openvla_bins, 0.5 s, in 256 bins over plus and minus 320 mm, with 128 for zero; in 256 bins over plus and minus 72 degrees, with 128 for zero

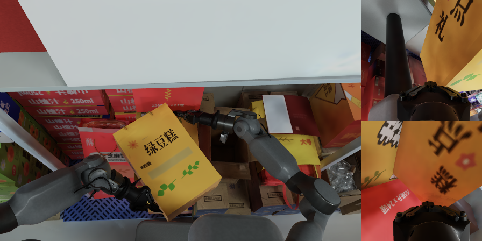R -36 -34 1246, -95 -20 24, -29 30 -91, 0. L -68 317 1078, 66 57 49, 60 -79 11, 0. Camera 1077, 2 -43 -90

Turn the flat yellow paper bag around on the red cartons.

118 127 126 129 127 127 0 136 126 127 127 130 120 0
